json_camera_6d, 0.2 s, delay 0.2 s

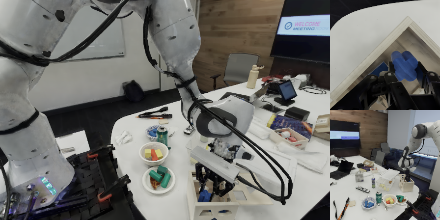R 144 292 553, -24 94 25, -71 -34 61, 35. Camera 636, 0 -89 -46
{"arm": {"position": [0.144, 0.292, 0.553], "rotation": [-0.660, 0.031, -0.751, -0.713, -0.340, 0.613], "gripper": 0.035}}

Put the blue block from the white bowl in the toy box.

{"arm": {"position": [0.144, 0.303, 0.563], "rotation": [-0.663, 0.030, -0.748, -0.711, -0.337, 0.617], "gripper": 0.000}}
